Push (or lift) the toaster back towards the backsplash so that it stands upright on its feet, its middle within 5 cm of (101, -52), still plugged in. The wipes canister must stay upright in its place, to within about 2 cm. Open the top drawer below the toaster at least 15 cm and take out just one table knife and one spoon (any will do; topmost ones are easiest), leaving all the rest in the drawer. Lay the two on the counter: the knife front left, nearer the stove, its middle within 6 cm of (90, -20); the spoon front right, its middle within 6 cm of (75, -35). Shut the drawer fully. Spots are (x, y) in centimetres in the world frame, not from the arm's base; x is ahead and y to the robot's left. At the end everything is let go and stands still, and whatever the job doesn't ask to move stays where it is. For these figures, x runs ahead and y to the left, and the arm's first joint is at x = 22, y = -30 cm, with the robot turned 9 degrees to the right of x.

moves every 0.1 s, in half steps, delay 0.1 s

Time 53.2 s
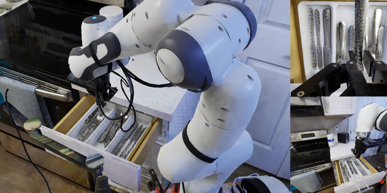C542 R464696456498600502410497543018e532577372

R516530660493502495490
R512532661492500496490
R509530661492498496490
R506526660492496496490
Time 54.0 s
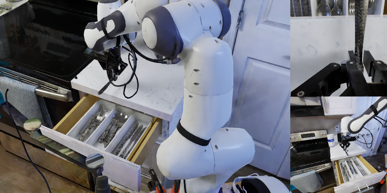C542 R470702503498600502411498545018e527588407

R502540618493498495490
R498546591495498497490
R494542553495496497490
R494534528496496495490
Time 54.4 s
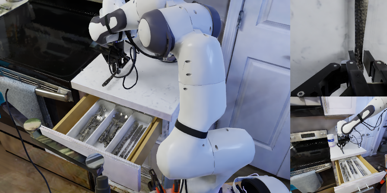C542 R472708519498600501411498545018e526597420

R496520511496496495490
R497506505498496494490
R497498502498496494514
R497496500498496494514
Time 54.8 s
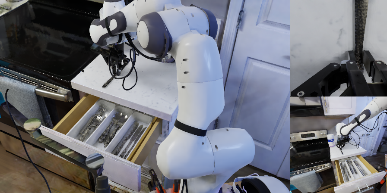C542 R471712522498600501411498545018e525600423

R498494497496498495514
R499494496496498495506
R496470485499498496487
R497448474499498496487
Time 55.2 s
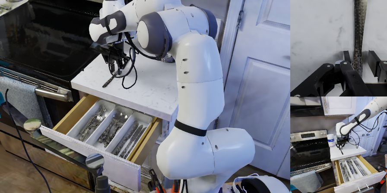C542 R471710522499600500410499544031e525600423

R497448426499496493490
R498454382499496493500
R500466342501496492500
R506478320501496492500
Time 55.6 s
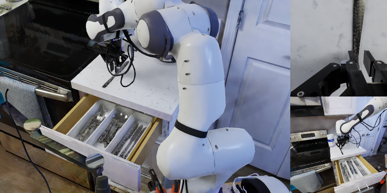C542 R469705516500600500409500542019e525596418

R509482315504498492500
R514484314505500493500
R516490317508500494500
R517496318506500495500
